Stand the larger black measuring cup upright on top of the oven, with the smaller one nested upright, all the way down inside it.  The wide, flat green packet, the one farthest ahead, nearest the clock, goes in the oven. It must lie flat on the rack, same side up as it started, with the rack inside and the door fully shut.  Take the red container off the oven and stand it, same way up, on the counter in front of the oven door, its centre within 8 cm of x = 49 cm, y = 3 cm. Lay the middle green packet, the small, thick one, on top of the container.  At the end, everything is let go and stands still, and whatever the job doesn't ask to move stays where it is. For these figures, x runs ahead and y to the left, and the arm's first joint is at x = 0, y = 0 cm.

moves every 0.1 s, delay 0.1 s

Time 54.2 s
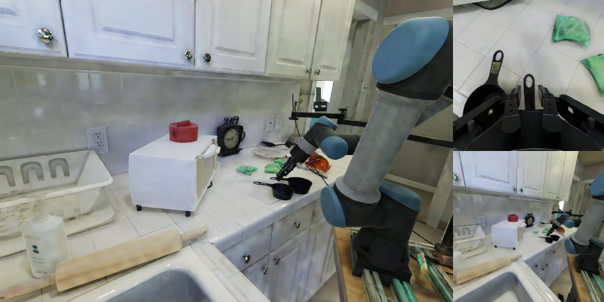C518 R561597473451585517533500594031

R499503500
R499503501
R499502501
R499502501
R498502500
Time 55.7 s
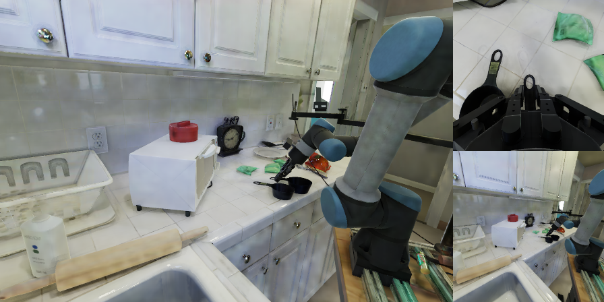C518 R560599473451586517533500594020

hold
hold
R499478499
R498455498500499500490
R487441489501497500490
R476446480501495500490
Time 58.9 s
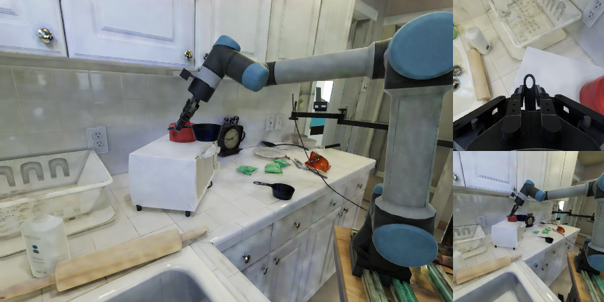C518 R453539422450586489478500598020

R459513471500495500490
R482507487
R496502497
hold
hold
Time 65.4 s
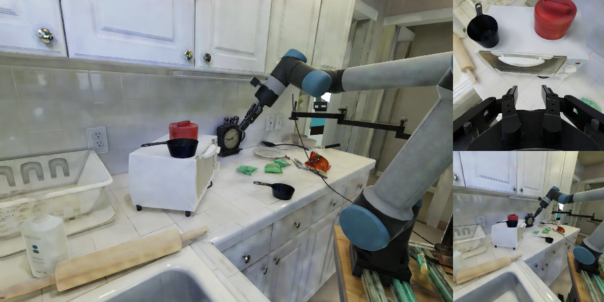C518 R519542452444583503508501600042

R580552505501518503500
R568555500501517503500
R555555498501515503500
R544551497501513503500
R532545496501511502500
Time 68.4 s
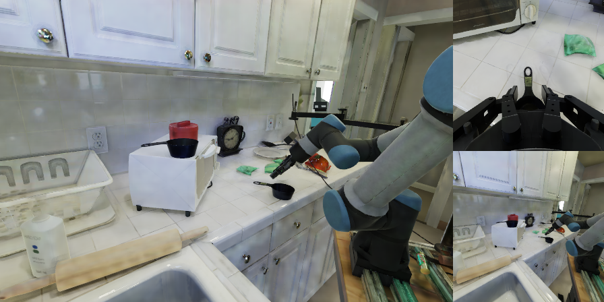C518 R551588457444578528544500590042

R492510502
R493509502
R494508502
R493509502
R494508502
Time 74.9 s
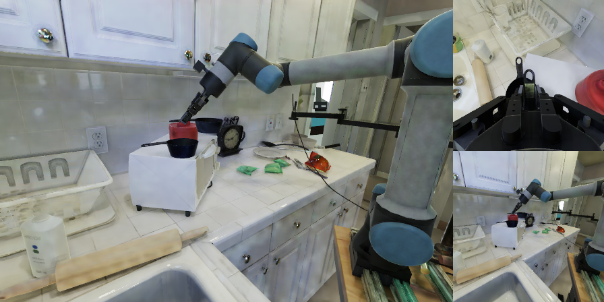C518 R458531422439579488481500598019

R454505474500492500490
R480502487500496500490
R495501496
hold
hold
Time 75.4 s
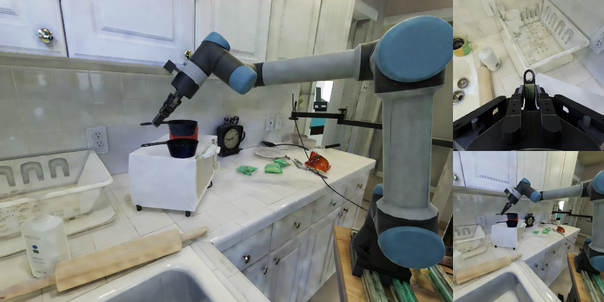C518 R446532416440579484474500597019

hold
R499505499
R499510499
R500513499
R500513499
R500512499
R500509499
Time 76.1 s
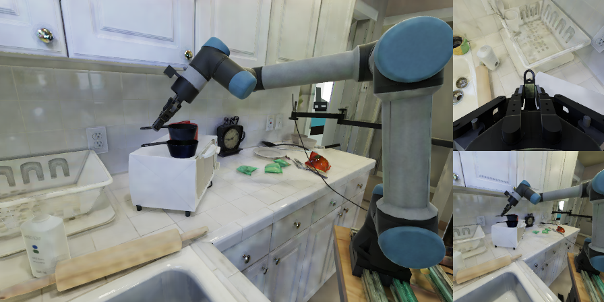C518 R446536416440579484474500597019

R500508499
R500509500
R500510500
R501509499
R500508500
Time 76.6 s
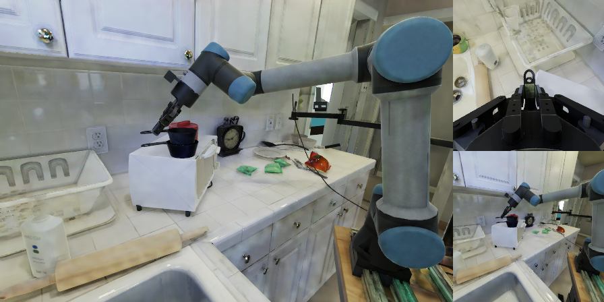C518 R446539416440579484474500597019

R500508500
R500508500
R501507499
R501507500
R500506500
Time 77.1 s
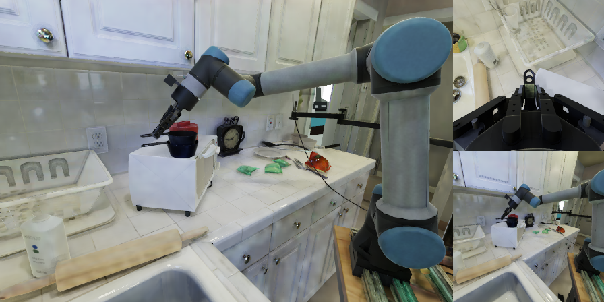C518 R446541416440579484474500597019

R500506500
R500505500
R501505500
R500505500
R500505500
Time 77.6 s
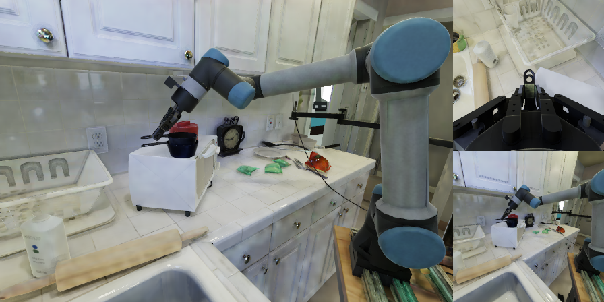C518 R446543416440579484474500597019

R500505500
R501505500
R501505500
R500505500
R500505500
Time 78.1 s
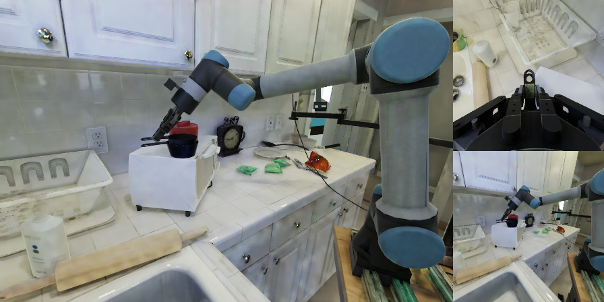C518 R446544416440579484474500597019

R500505500
R501504500
R501503500
R501503500
R500502500
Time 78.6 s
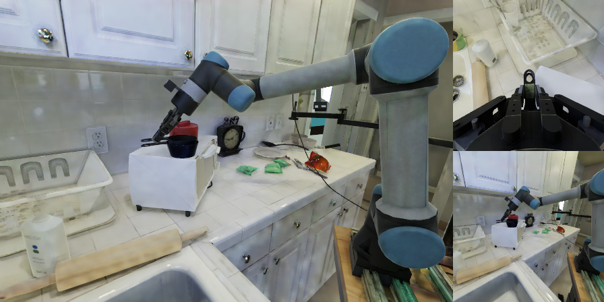C518 R446545416440579484474500597019

hold
hold
hold
hold
R500500500500500500515
R500500500500500500515
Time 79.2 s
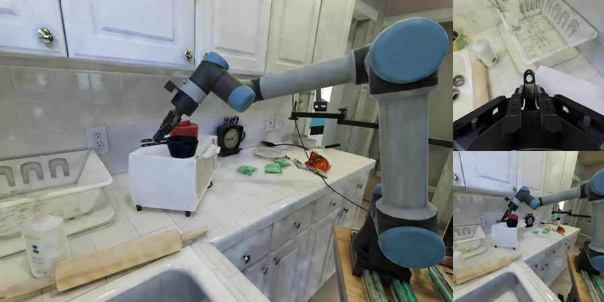C518 R446545416440579484474500597019

R500500500500500500515
R500500500500500500509
R509487502
R518473505
R527464508
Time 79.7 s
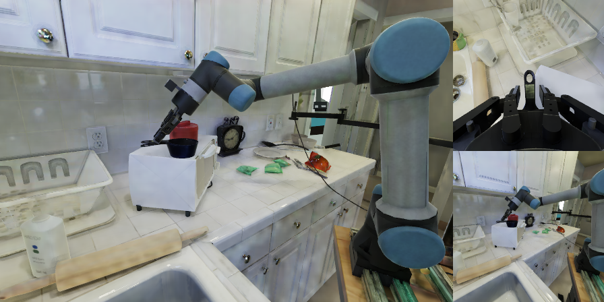C518 R449541416441579484474500597034

R529465509
R534467510
R536470510
R525481507
R511491503
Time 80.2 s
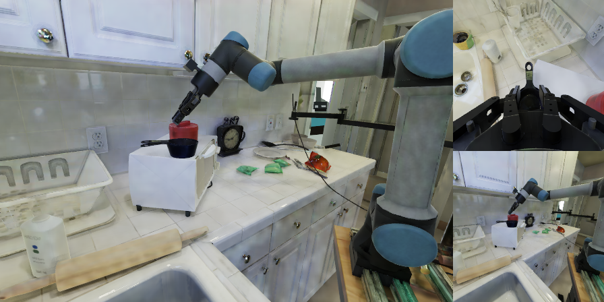C518 R463528420441579484474500597034

R501498500
R501498500
R501498500
R501498500
hold
hold
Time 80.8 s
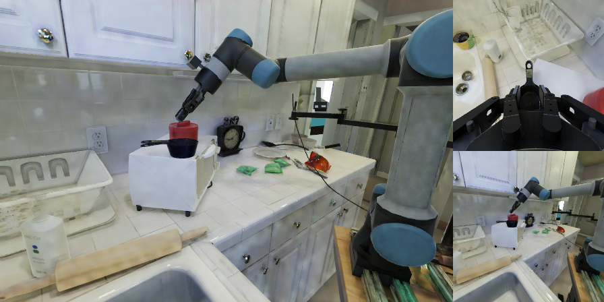C518 R463528420440579484474500597034

hold
R501500501
R502501503501498500500
R504504505503496500500
R507506508505493500500
R509508510506491500500
R512509513507488501500
R513511514508487501500
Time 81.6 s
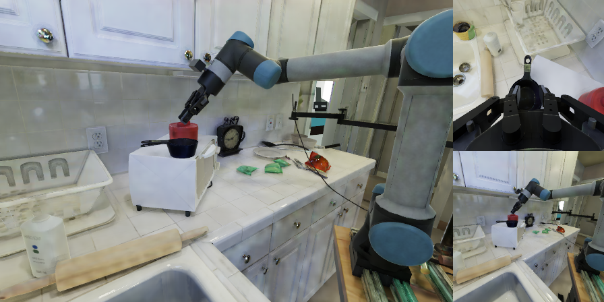C518 R466531424442580483463493593034

R516512515509485501500
R517513516510484501500
R518514516510482501500
R519514516510482501500
R520514516510481502500
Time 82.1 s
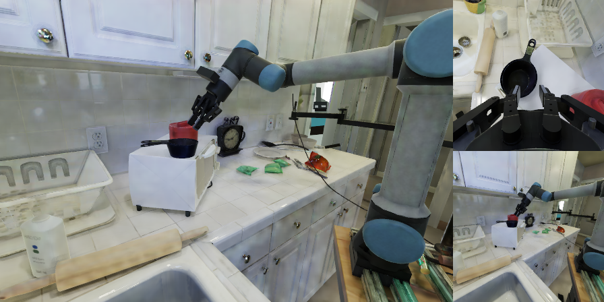C518 R474537431446582481441478578034

R521514516510481502500
R520514516510480503500
R520514515510480503500
R520513513510481503500
R520512512509482503500
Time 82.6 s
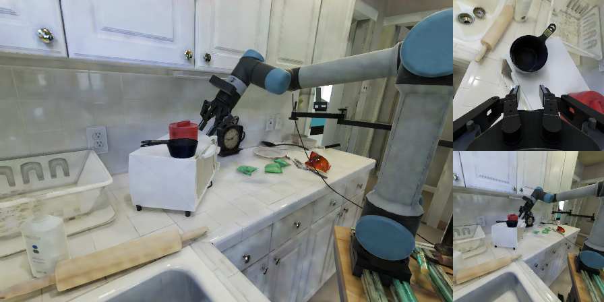C518 R484543438448583478422465551034

R519511511508483503500
R517511510507483503500
R516510508507485503500
R514509507506487503500
R512507506505489503500
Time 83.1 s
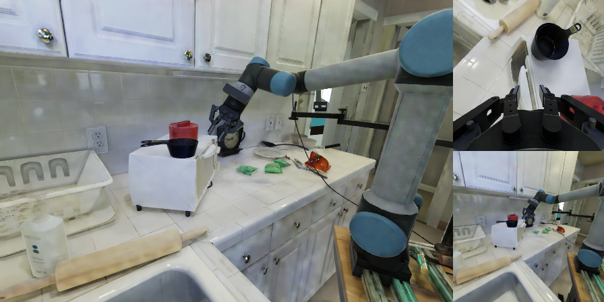C518 R492548443450583476414456526034

R509506505503491503500
R507504503502493502500
R505503502501496501500
R502501500
hold
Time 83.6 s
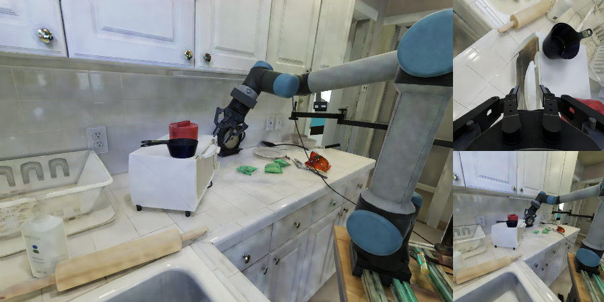C518 R495549444451583474413453515034

hold
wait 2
R497505500
R494511500
R493514501
R493514501
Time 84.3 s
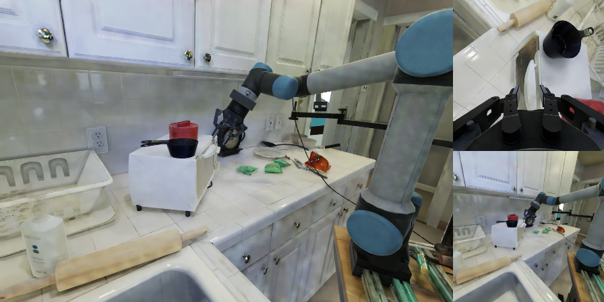C518 R493552444451583474413453515034

R493515501
R493515500
R492516500
R492516500500499500500
R492516500
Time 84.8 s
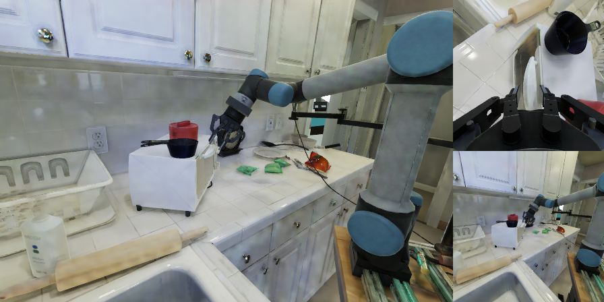C518 R490557445450583474413453515034

R501511499500499501500
R509507498500500502500
R516505497500500503500
R511504498
R511504498500500502500
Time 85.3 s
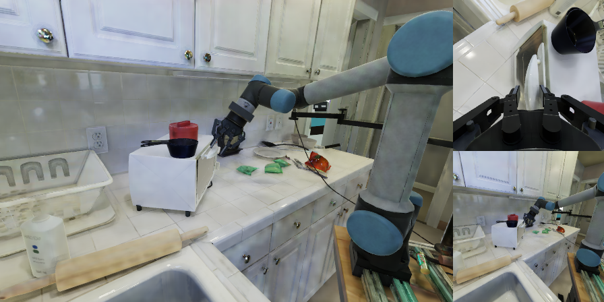C518 R493560444448581474415450515034

R512505498501500503500
R516505498501500504500
R515505498501500505500
R515505498500500504500
R510504498
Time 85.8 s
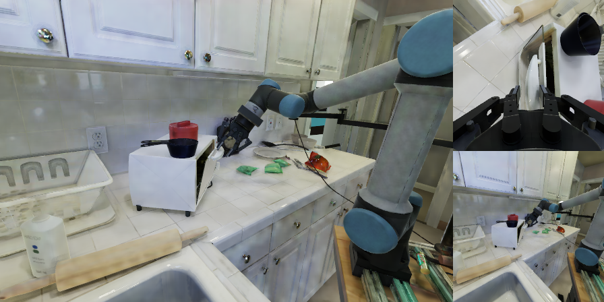C518 R499562443443578475418445514034

R510505499500500503500
R510506499501500505500
R514508498501500507500
R514507498501500507500
R514507498501500506500
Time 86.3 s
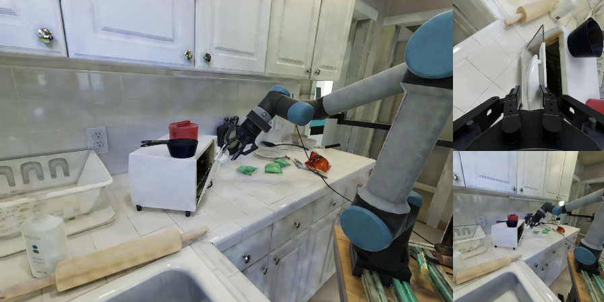C518 R505565442437574476422438513034

R513508498501500506500
R513509498501500506500
R513510499501500507500
R513510499501500507500
R512510499501500507500
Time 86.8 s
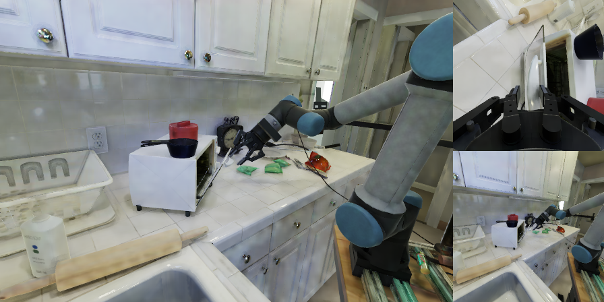C518 R510569441430568477429431512034

R512510498501500506500
R511511498501500506500
R511511499501500507500
R511512499501500507500
R511511499501500507500
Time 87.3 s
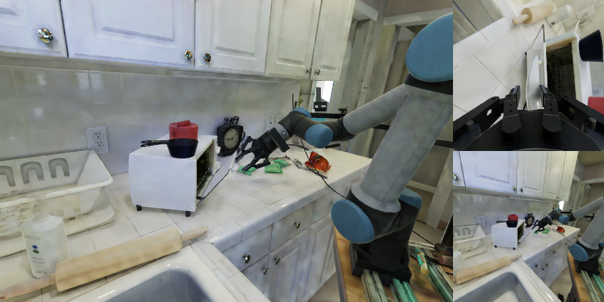C518 R516574440423560478437423511034

R510512499501500506500
R509512499501500507500
R509513499501500506500
R509514499501500507500
R509514499501500506500
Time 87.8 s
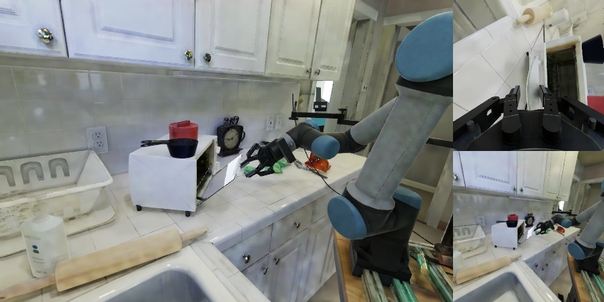C518 R520579440418553479445417509034

R508515499501500507500
R507515499501500506500
R507515500501500506500
R507515500501500506500
R507515500501500507500
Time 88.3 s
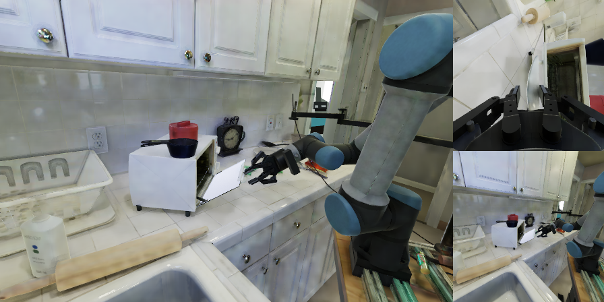C518 R523585439413544480453412507034

R506516499500500507500
R505515499500500506500
R504516500501500506500
R504516500501501506500
R505516500501501507500
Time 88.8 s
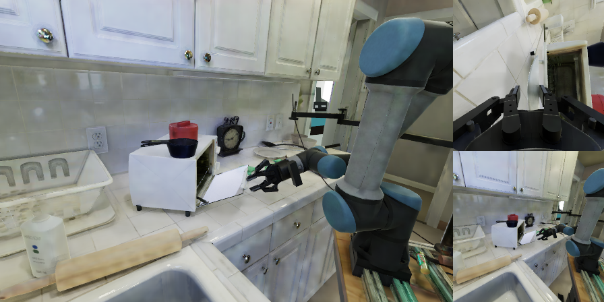C518 R526592439409535480463407506034

R514501498499500497500
R524486497498500487500
R518462498497500480500
R507452500497500480500
R500449511498500487540
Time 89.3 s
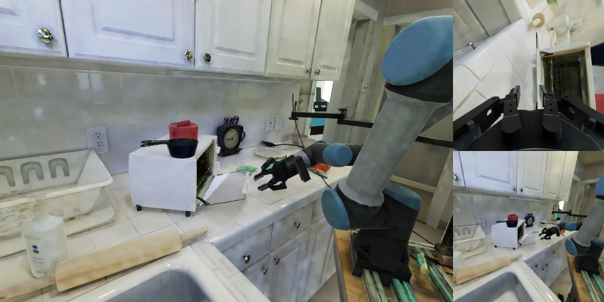C518 R532584438416550479447415509034

R502454521500500495540
R502473518501500500540
R501488509501500500539
R500500501500500500525
R500499501500500500513
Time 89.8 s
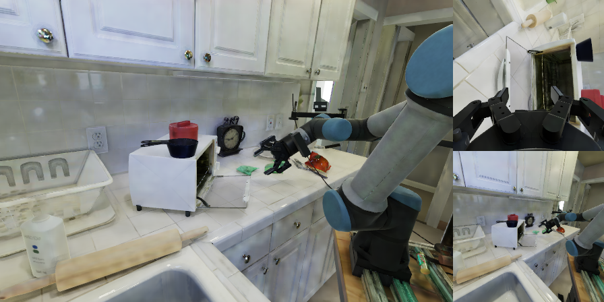C518 R533573443419554479443418509084

hold
hold
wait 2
R500499503
R500497511497501497500
R500495524493502494500
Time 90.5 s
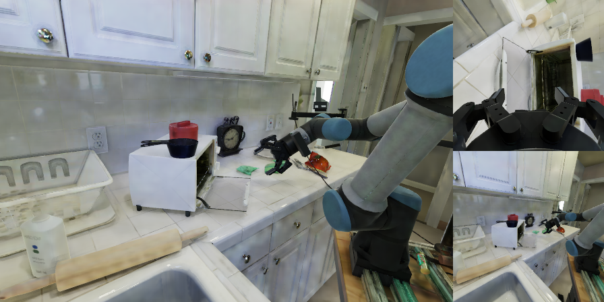C518 R533572444419554479443419510085

R500494537490503491500
R501494547488503488500
R501496556486503485500
R501499563484504483500
R500505569483505482500
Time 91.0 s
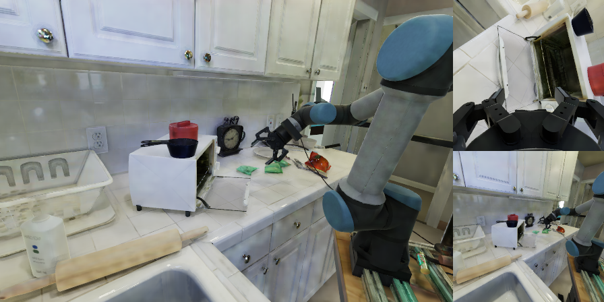C518 R533570466429565471429435528085

R500511572483506481500
R500517573484506479500
R500522571485506479500
R500528567486505479500
R500532562487505480500
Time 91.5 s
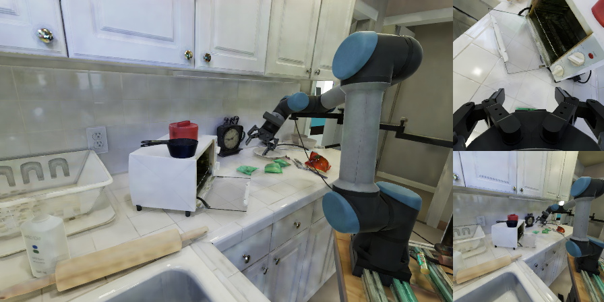C518 R534577500448575459418470548085

R500533555489504482500
R501532546491504484500
R501529536493503487500
R500523526494503489500
R499515515496502493500
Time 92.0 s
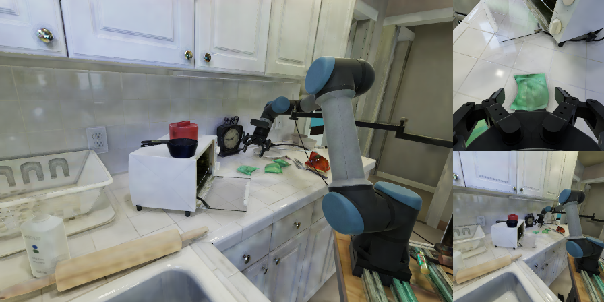C518 R535590520464580451417497556085

R499507506498501497500
R499503500
hold
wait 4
R497505496
R495510493
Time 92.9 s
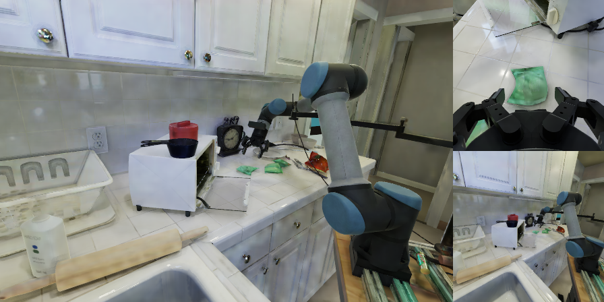C518 R535592522466580450417500556085

R494513490
R494512491
R494511491
R495508493
R496509493
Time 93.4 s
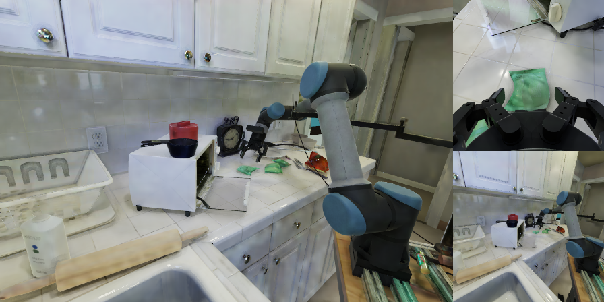C518 R532598518466580450417500556085

R496508494
R496509494
R497508495
R498508496
R498506497
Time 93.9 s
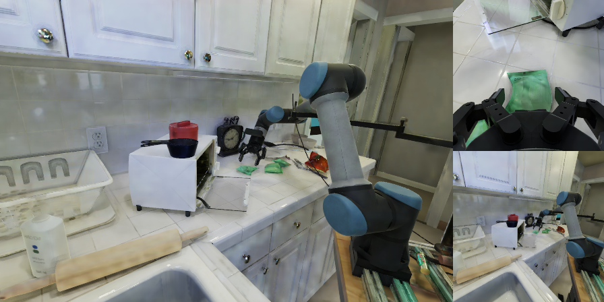C518 R531601516466580450417500556085

R499506498
R499506498
R500507498
R500506498
R500506499
